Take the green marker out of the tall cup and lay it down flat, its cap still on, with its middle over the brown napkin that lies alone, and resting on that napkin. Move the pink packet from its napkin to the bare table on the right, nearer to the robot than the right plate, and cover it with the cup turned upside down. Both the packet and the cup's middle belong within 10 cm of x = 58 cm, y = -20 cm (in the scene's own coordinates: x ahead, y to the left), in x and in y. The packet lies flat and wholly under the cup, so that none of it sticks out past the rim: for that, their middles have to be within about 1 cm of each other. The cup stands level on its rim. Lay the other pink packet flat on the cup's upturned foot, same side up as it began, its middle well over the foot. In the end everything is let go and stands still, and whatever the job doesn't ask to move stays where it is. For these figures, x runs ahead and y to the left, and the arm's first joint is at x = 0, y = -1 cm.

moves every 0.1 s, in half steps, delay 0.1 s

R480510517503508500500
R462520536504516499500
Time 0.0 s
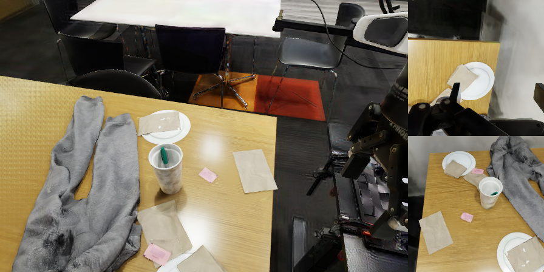C546 R546573286485597479485476404089e670482321

R443532553507524499500
R429540567510528498500
R423542570510528498500
R438528549507522499500
R437526547508522497500
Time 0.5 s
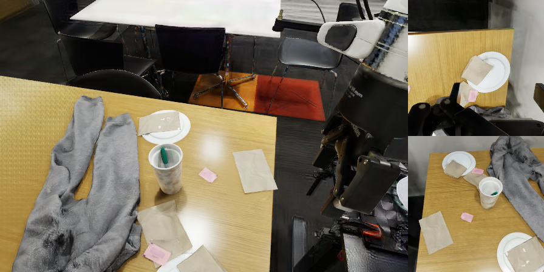C546 R538579295483597483473479406089e663480319

R431526550510524498500
R423528559511528500500
R437524544508520500500
R435526546507522499500
R431528550507524499500
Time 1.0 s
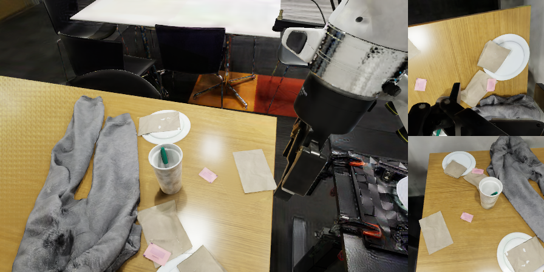C546 R529584304481598490460483410089e652477318

R423530559510528498500
R437524544507520499500
R433526546507522499500
R430528549507524499500
R421532557508528500500
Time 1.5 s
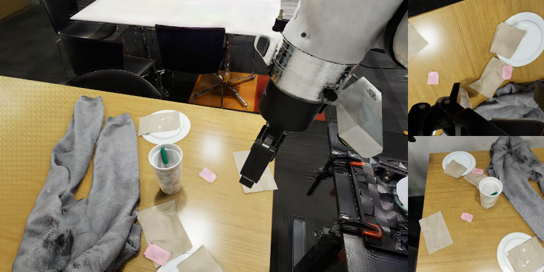C546 R519589313481598497448487416089e640476318

R435526543506520500500
R433528546504522499460
R430530549506524500460
R421532557508526500460
R434526545506520500460
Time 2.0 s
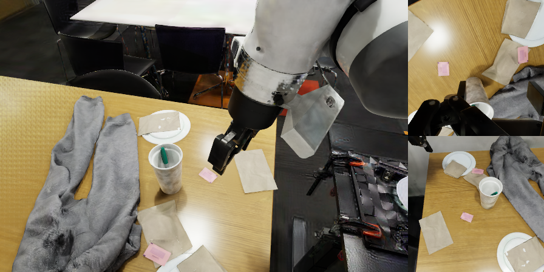C546 R511594322482598503438490422076e629477321

R431528545504522499460
R427530549506524500467
R420532559507526501477
R435526546506520500487
R433530552504522499500
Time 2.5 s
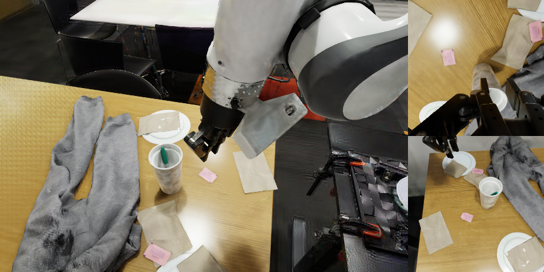C546 R500600331483598510427494432026e615480327

R430530557507524499500
R424532566507528499500
R440526553506522497500
R438530554507524496500
R438528552510524496500
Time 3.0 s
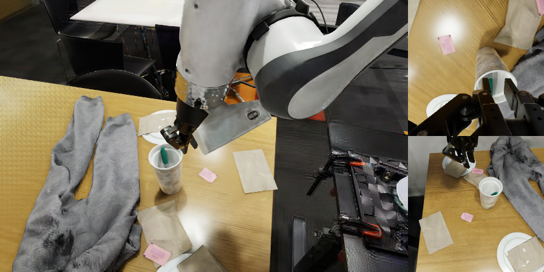C546 R490606340483598514418494443024e604485332

R438526552510524496500
R443524547510520496500
R457518536507516496500
R462514530507514496500
R468510527507512496500
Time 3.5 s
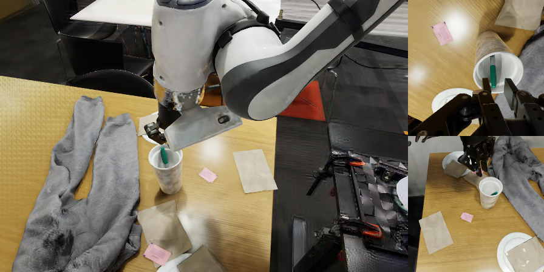C546 R481610348486597518412496452024e595490335

R471508527508512497500
R473508524508510497500
R478506523507510496500
R480506520506508497500
R479504521506508497500
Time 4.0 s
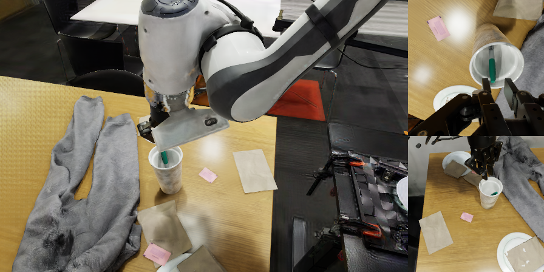C546 R478613351487597520410497457024e591493336

R479504521507508496500
R483502520507508496500
R486500514507506496500
R490498510506504497500
R493498510506502497500
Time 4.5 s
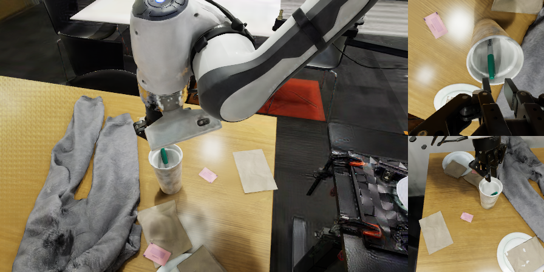C546 R475614353488597521409498459024e588495336

R496496510506502497500
R496496510506502497500
R496498507
R496498504
hold
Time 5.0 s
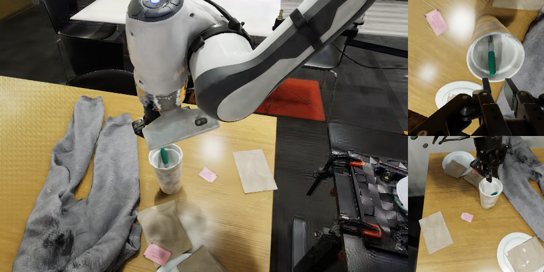C546 R475613354489597523408499460024e588496336

hold
hold
hold
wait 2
R500522497500502500500
R497544497500504500500
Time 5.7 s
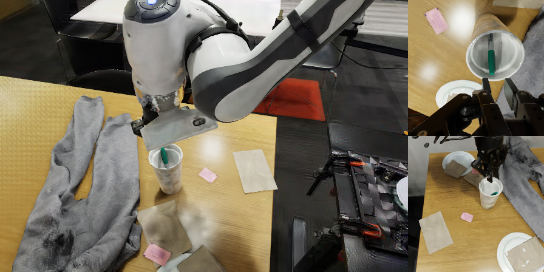C546 R474613354490597524408500460024e587496336

R496570499500506500500
R489582500
R483572500
R480564503497502506500
R479550504499502507500
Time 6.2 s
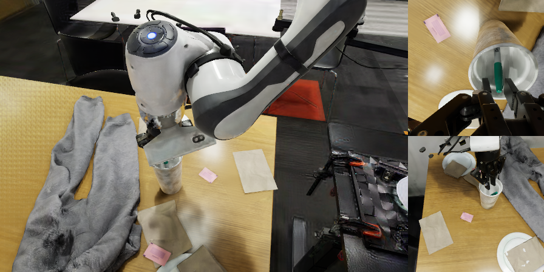C546 R476625354493597525407503463024e582501336

R482536504499500507500
R483530503499500507500
R484526502497498506500
R484524502
R484522502
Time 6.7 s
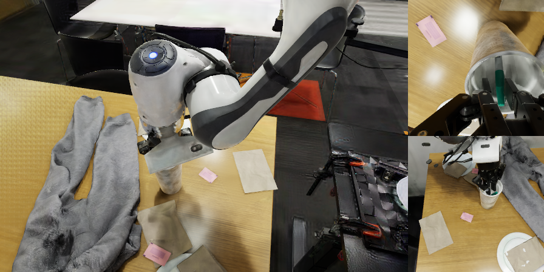C546 R475631356493597525407502464024e579504337

R486520503
R487520502
R487522502
R489518503
R490514502
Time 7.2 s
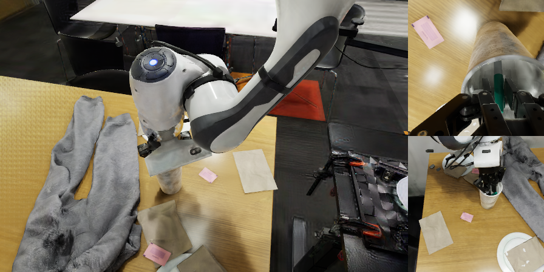C546 R474635356492597525407502464024e577506337

R490508502
R492504500
R492502500
R492502500
R494502500
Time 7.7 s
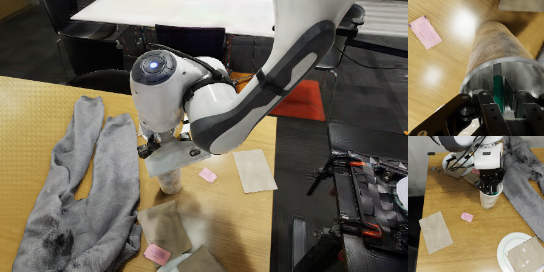C546 R473636356492597524407501464024e577507337

R497502500
hold
hold
hold
R503500497
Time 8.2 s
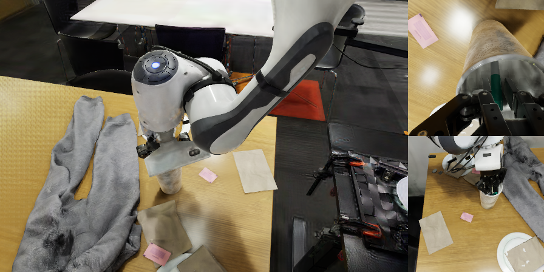C546 R472636356490597524407500463024e576508338

R503500497
R503500497
R503500497
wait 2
R504498499500500500476
R504498499500500500476
R503498500500500500479
R503496500500502500488
R501478501500502500488
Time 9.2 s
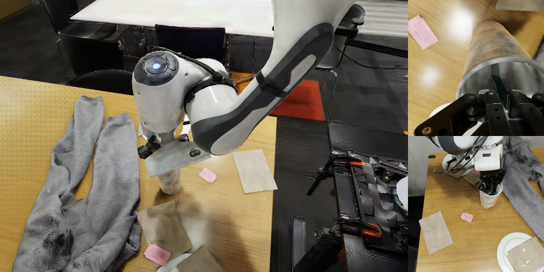C546 R472636356490597524407499463012e577507338

R501458501500502500488
R500412503
R503372506
R507342507
R511328506497500494490
R523326505494498492490
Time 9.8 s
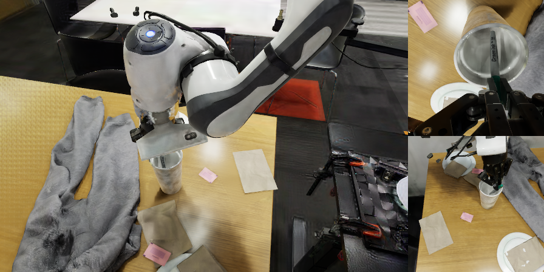C546 R470620358487596526407497464012e582501336

R528332508490498490490
R552372512481496487490
R571408516474494483490
R588440519469492481490
R575468512473494485490
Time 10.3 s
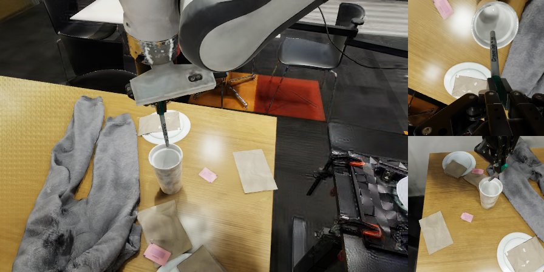C546 R476594361491597521407499465012e594491335

R582482508470492485490
R591490502466492483490
R600492503463492481490
R602504507460492481490
R599518507457490481490
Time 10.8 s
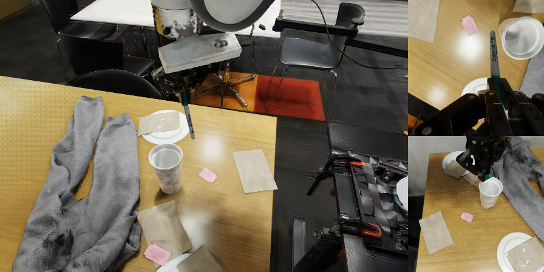C546 R490592366500600505407502463012e601487338

R586526501459490485490
R578540498459490485490
R571550496459492485490
R564554495459492485490
R557564497456492485490
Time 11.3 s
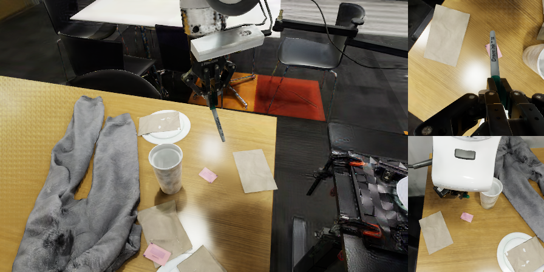C546 R506600369511598485409504460012e603487342

R549572498456492485490
R544576501456492485490
R525556500465494490490
R520554500466496492490
R517556500463496492490
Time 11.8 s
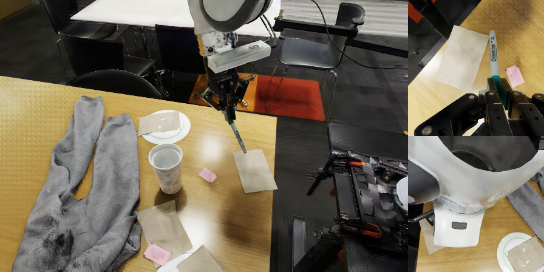C546 R518614371522592468410506456012e598492349

R521562501460494489490
R513552501465496493490
R511558506463496492490
R513562504462496490490
R517568505459496491490
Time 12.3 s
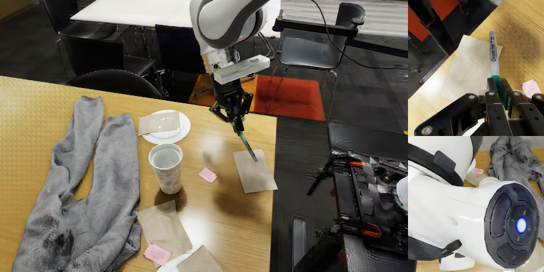C546 R526626372529584455412506454012e593499357

R509556506465498493490
R509560506465498493490
R509562506462498493490
R514568506460498492490
R503552506466500495490
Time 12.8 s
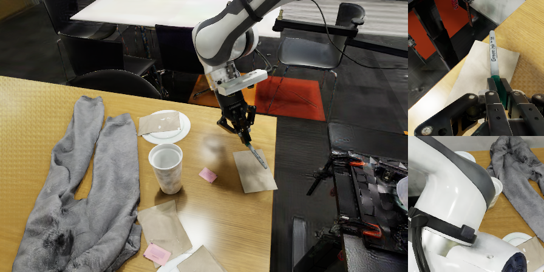C546 R533639373537574443413506451012e587510365

R497554506469500497490
R492550503473502499490
R490546502475502500490
R487532502479502502490
R483528500483502503490
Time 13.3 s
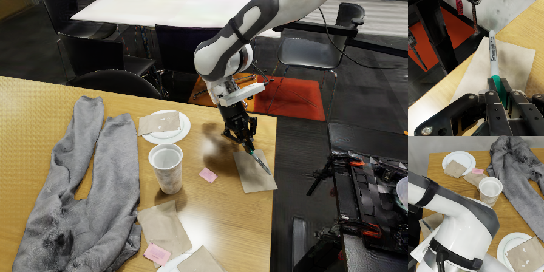C546 R537651374541565436414505449012e583522371

R480522500484502504490
R479518499487502504490
R482516499487502504490
R482514499487502504490
R482510499487502504490
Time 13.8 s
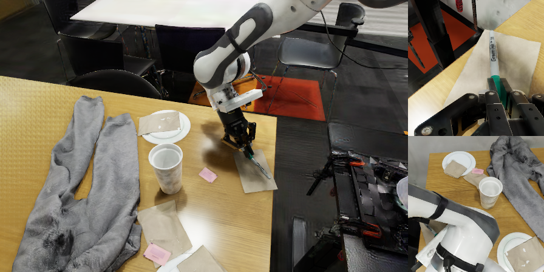C546 R537656374542564435414505449012e581528373

R482510499489502506490
R483510500489502506490
R483512500489502506490
R482508502490502504490
R480504500490502504490
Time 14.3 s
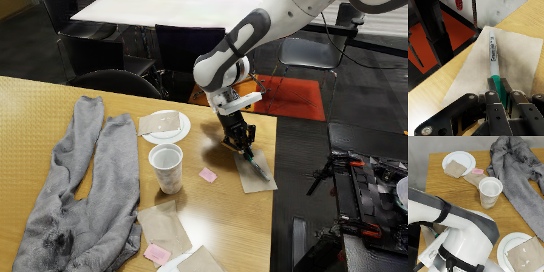C546 R537659374542563434414504449012e580530374

R480500500490502504490
R482498499490502504490
R484496499490502504490
R484496499490502504490
R486496497490502504490
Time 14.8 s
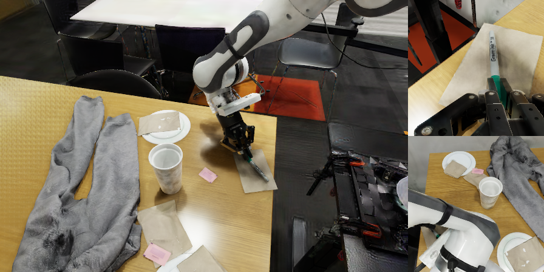C546 R536660374541563434414503449012e580532374

R490496499493502504490
R494498500
hold
hold
hold
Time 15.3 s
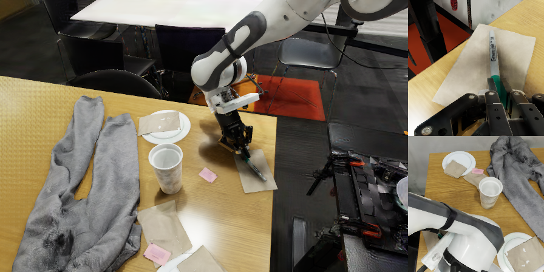C546 R534659374540561431414500450012e580533375

hold
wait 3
R501498499500500500524
R501498499500500500524
R501498499500500500523
R501496499500500500514
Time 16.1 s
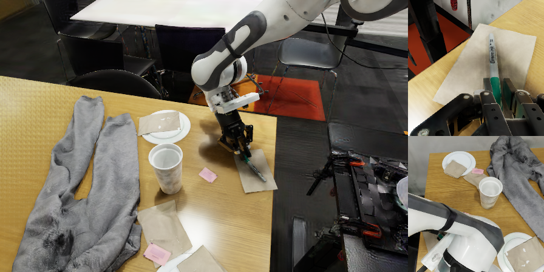C546 R534659374539561431413500450026e580533375

R500468497500500500505
R500440497
R491430472506496506500
R482428446511492511500
R481438428516490513500
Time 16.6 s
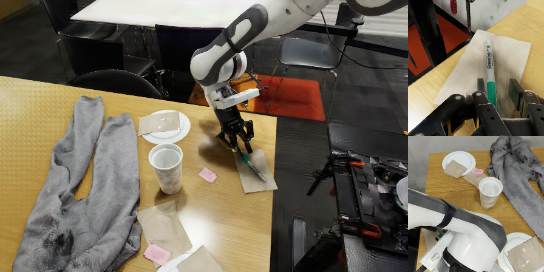C546 R533654373539561431414498449036e580530373

R478464414521486515500
R478486405523486517500
R476500401524486518500
R487504425520490514500
R487504428521492515500
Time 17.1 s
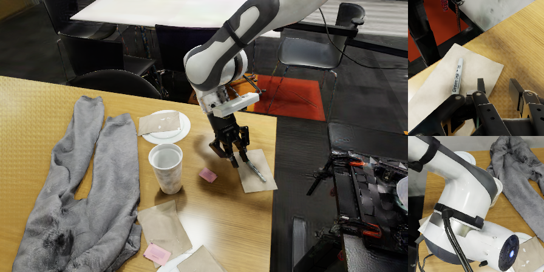C546 R527649358539570440419494441036e581518365

R481504428523492517500
R474504421524490518500
R478502434521492515500
R474500432521492515500
R467502434524492518500
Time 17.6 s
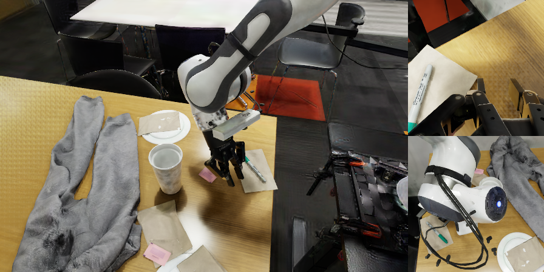C546 R522650344536578449425492435036e580512356

R460504427526490520500
R468502441523492517500
R464502442524488515515
R457502447524488518515
R446504444527486521512
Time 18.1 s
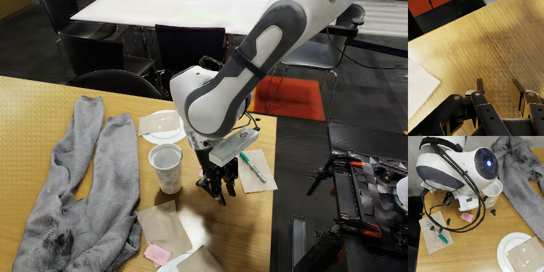C546 R514651331530586459430490429042e578509348

R456504457523488517500
R451504455524488518500
R442504457526486520500
R429506455527486521500
R437504464523488517500
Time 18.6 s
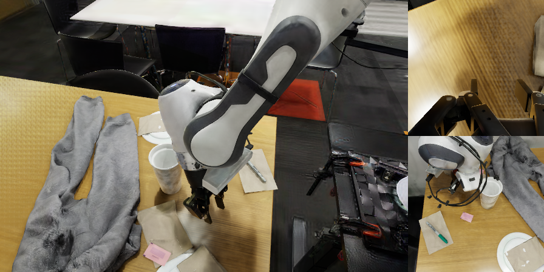C546 R505652321524592470437491423051e576509341

R428506465523488517500
R418512470523488520500
R406518467526486522500
R421520473521490518500
R416522468521488518500
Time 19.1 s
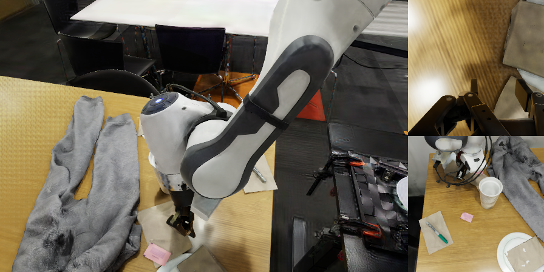C546 R494652313516597481444493417051e574510333

R415522470521488518500
R411520471520488520500
R416518471520490520500
R433516479516492515500
R440516484514494514500
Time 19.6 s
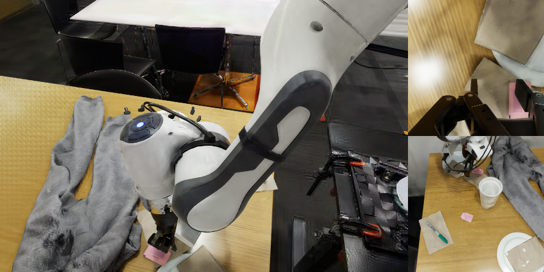C546 R483653307509599490450496413051e570515326

R446514486513494513500
R449512489513494513500
R453512488513496513500
R456510488511496511500
R460510489511496511500
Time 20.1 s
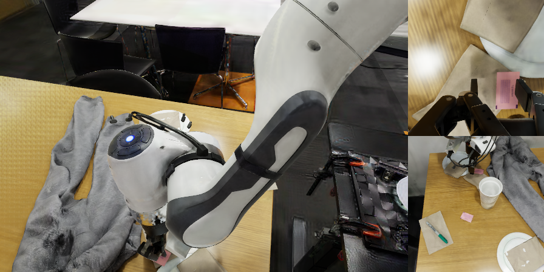C546 R477654305505600494453497412051e568518323

R460510489511496511500
R460510489511496511500
R465510490510496510500
R469510492509498508500
R474508495509498508500
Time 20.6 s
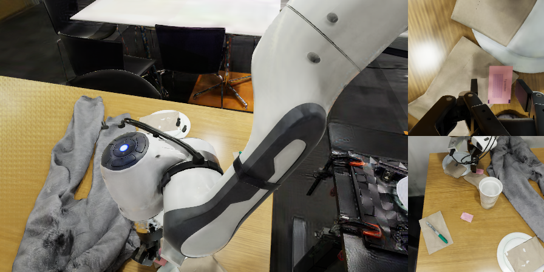C546 R474655303503600496455498411051e567520321

R477508497507498507500
R480506497507498507500
R480506497507498507500
R484506496506500506500
R490506496
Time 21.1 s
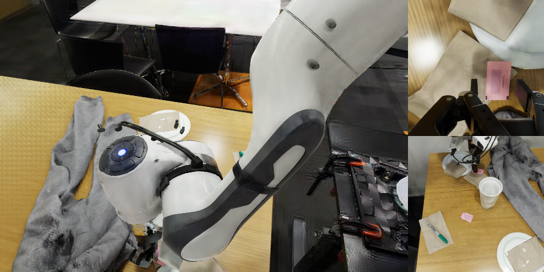C546 R472655303501600499455499410051e567521320

R494504497
hold
R499498504
R500498503
hold
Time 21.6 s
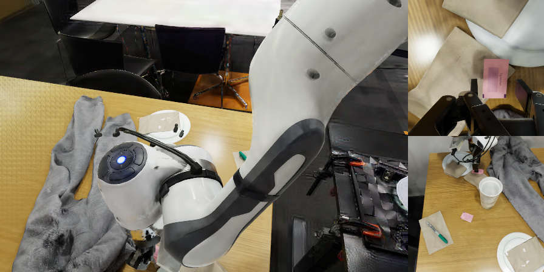C546 R470656303500600500455500411051e566522319

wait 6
R499508499
R491516497
R491526497
R491534497
R491534497
R491532497
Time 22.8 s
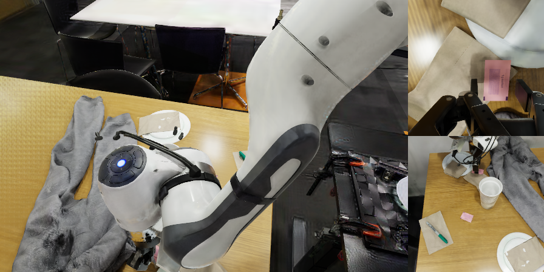C546 R470659303500600500455500411051e565524319

R490526499
R490520499
R490514499
R490510499
R490508499
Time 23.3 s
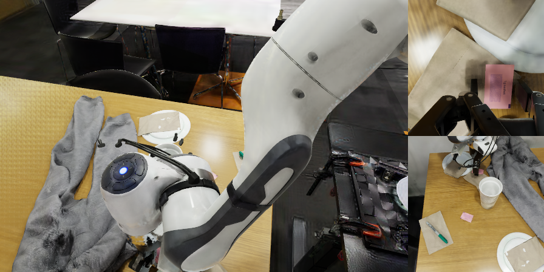C546 R470662302501600500455500411051e564527319

R493506499
R493504499
R493504499
R493502499500500503477
R493502499500500503477
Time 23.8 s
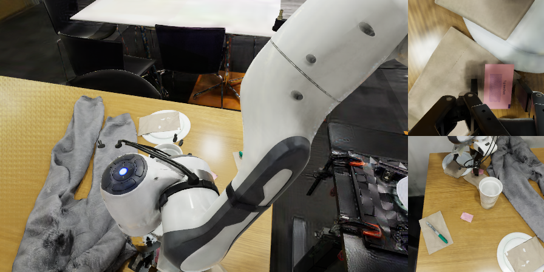C546 R470663302500600500455500411049e564528319

R496500499500500500480
R500498500500500500490
R500472500500500500494
R503444500500500500494
R534424519501508499494
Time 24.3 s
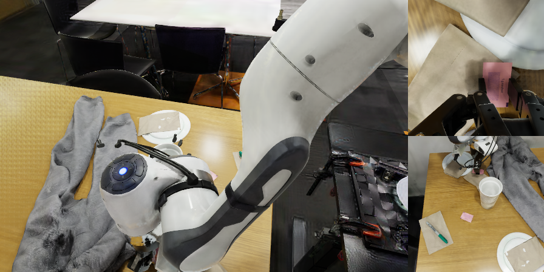C546 R468662302499600500455499411033e564527319

R568410539500518497490
R601422554500524494490
R621440562499528496490
R626456560497530497490
R605468541497524497490
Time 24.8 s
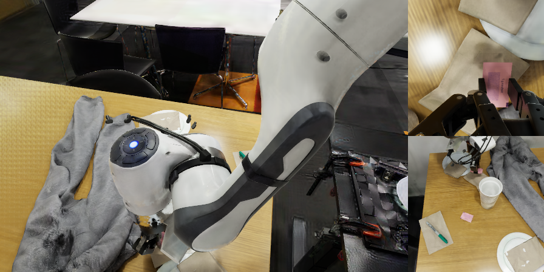C546 R475653309498600501447500415033e569517320

R605472539497524497490
R605470539496526499490
R611468544496528499490
R594470536496522499490
R595468540496524499490
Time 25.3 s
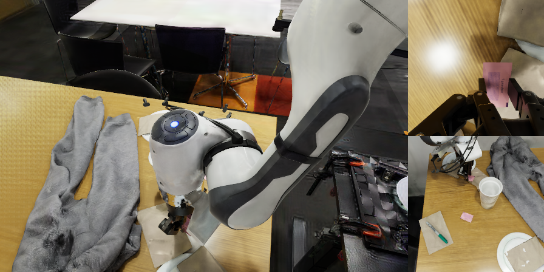C546 R489651317499600502436501423033e575507322

R597470544496526499490
R602470553496530499490
R587474540496524499490
R584474546496526499490
R584474551496528501490
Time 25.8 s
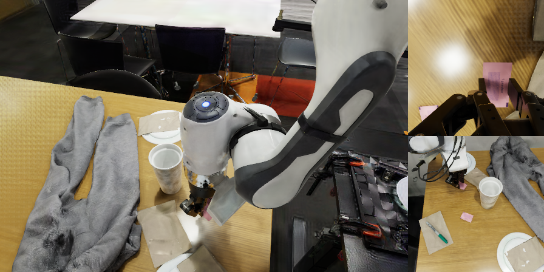C546 R500649326500600502426501433033e581500325

R590476563496532501490
R577478547496524501490
R573480554496526499490
R567480560496528499490
R566482573497534500490
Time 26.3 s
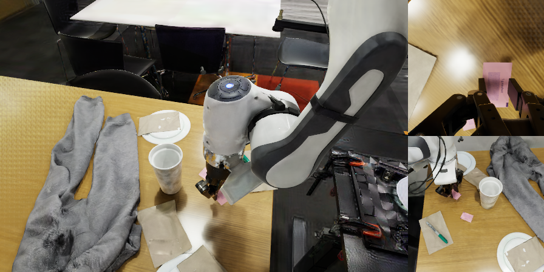C546 R510649337500600502417501444033e586496328

R554484556496526501490
R550488560496526501490
R544490563496528501490
R543492579496532501490
R537492559496526501490
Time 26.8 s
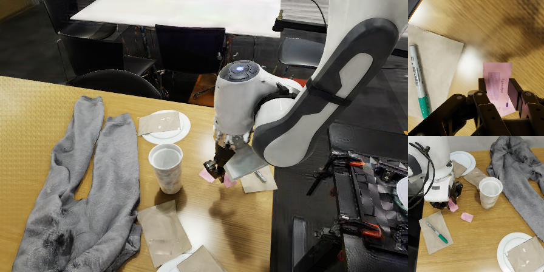C546 R516649350500600502409501458033e587495331

R530494563497526500490
R523500565497526500490
R518504576497530500490
R513504558496524501490
R506510565494524500490
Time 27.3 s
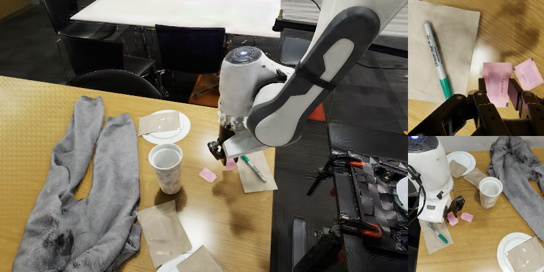C546 R519649364499600502404500472033e588496336

R499514569496526499490
R495518582496528499490
R498516562496522499490
R499518564494522497490
R499518566493524496490
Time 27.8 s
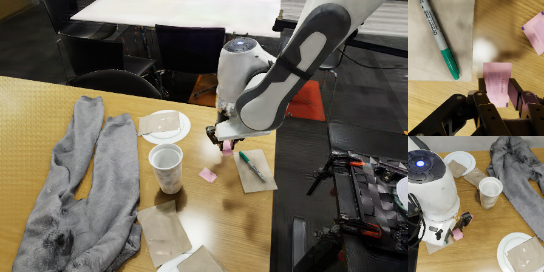C546 R517650379498600503401498485033e585499341

R497518578493528496490
R499514561493522496490
R498518559493522496490
R499520552493522496490
R498522551491522497490
